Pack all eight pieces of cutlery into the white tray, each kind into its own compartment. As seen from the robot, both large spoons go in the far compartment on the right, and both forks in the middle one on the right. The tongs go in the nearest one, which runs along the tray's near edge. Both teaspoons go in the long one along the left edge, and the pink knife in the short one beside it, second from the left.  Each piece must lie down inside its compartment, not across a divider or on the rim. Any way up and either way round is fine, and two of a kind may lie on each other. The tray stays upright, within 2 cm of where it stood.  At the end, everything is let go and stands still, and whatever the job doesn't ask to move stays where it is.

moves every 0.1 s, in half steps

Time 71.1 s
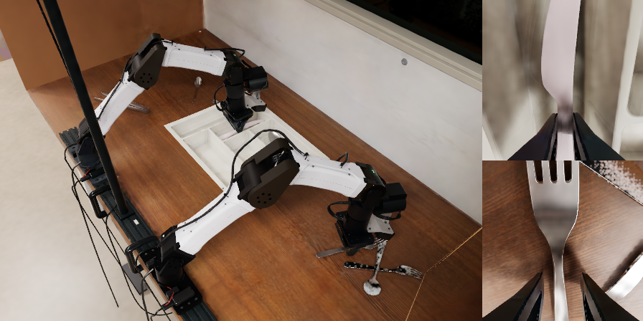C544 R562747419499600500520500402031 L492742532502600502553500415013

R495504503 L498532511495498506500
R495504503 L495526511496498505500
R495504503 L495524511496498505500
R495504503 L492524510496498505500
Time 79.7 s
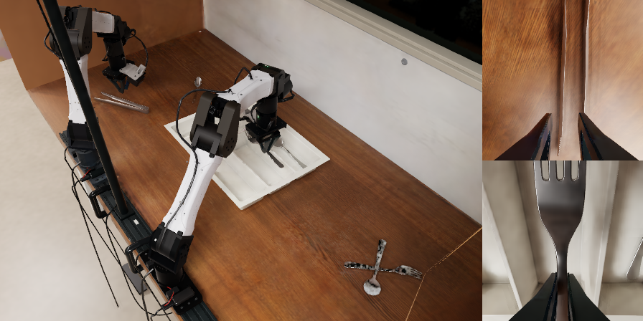C544 R512728493500600496583502555009 L390734581496600500456499410023

R487500519508496504500 L500520486
R484498516506496505500 L500516486
R486494515506496505500 L501514487
R486494515506496505500 L501514487
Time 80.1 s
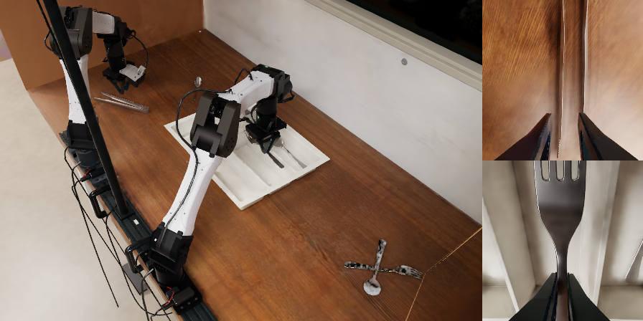C544 R513728493500600496583502556009 L390735581497600500456498410023

R487492516508498504500 L501514487
R487490516508498504500 L501510487
R489490515507498503500 L500504493
R492490513507500503500
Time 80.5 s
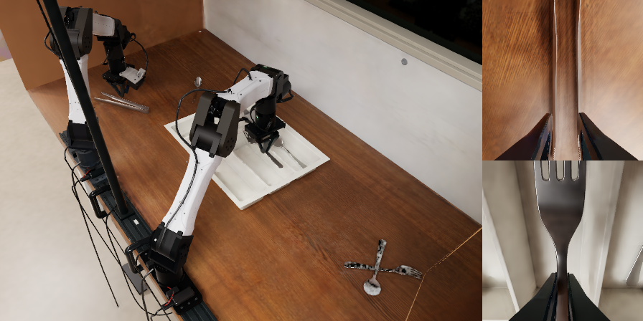C544 R511729494499600496582503557009 L390736579497600498456497410023

R495492511506500501500
R499492508
R500492507
R502492506
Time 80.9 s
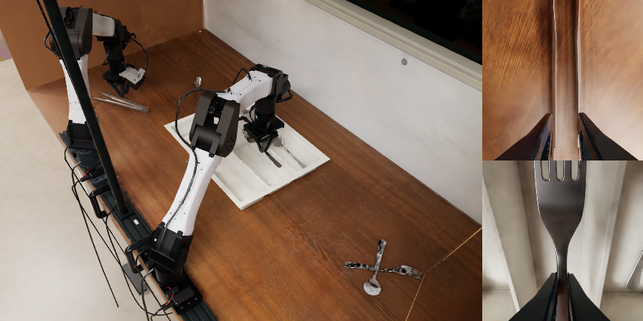C544 R511729495498600497582503557009 L390737579497600498456497410023

R502492503
R502492503
R502492503
R501492502
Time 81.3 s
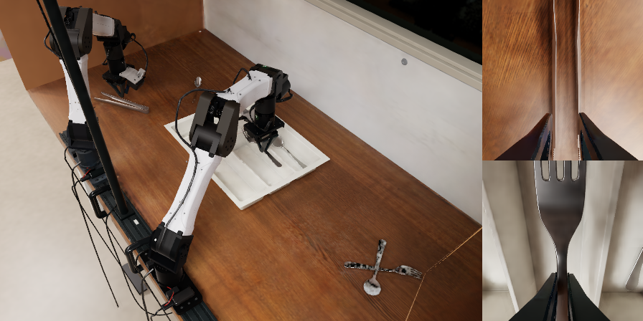C544 R511728495498600498582503557009 L390737579497600498456497410023

R501492502
R502494499
R502494499
R502494499
R502496499
R502496499
R502496499
R500496500
R500496500
R500514500 L500508500501500502533
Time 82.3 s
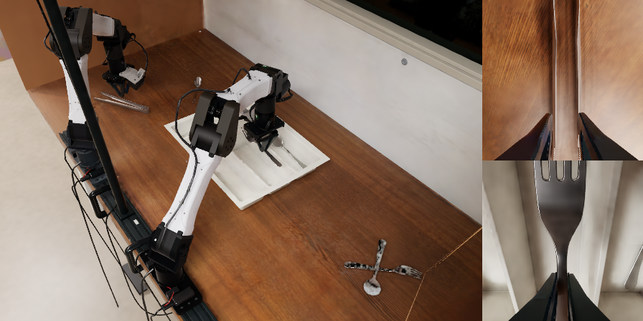C544 R511728496499600499582502557009 L390737579497600498456497410031

R503532500 L500520497501500502533
R498550494 L498530494498498501516
R492562486493500505500 L499532491
R490550483492500506500 L498526494
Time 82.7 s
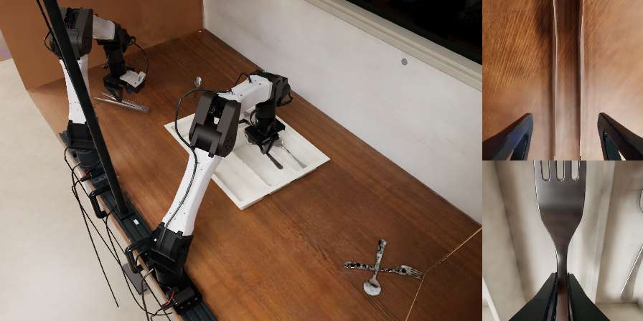C544 R512733498500600502582499557009 L390740579498600500456499410055

R490546483492500506500 L498528494
R492546486493500505500 L499532496
R491548484493500505500 L498534494494498502500
R490546483492500506500 L499534491494498502500
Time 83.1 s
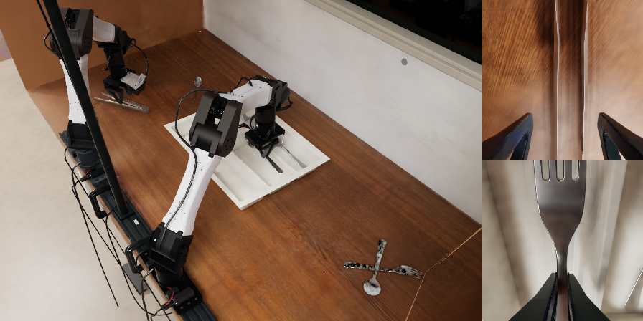C544 R512737498501600502582498557009 L390742579498600502456501410055

R491544480492500506500 L499536491492498503500
R490542483492500506500 L498536490491498501500
R491542480492500506500 L498534490490498502500
R492540481492500506500 L498534490490498502500
